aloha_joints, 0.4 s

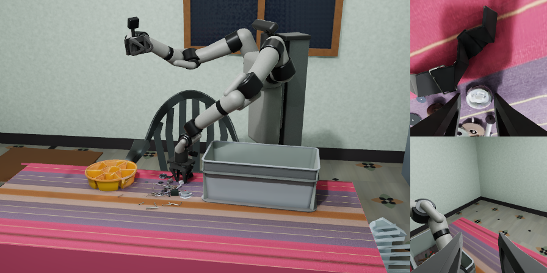R joints -60 16 -14 -75 47 34 -84, 529 43 560, -25 97 3, 96 25 -10, 37. L joints -63 33 -90 -78 -20 -3 -51, 428 131 15, 1 -1 -100, -67 74 -1, 34. Camera 922 1757 829, -33 -88 -34, -94 35 0
[-1.092, 0.577, -1.569, -1.368, -0.350, -0.054, -0.888, 0.38, -1.044, 0.274, -0.237, -1.305, 0.815, 0.602, -1.464, 0.41]

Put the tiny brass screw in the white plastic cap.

[-1.155, 0.616, -1.570, -1.432, -0.302, -0.056, -0.925, 0.33, -1.044, 0.274, -0.237, -1.305, 0.815, 0.602, -1.464, 0.42]
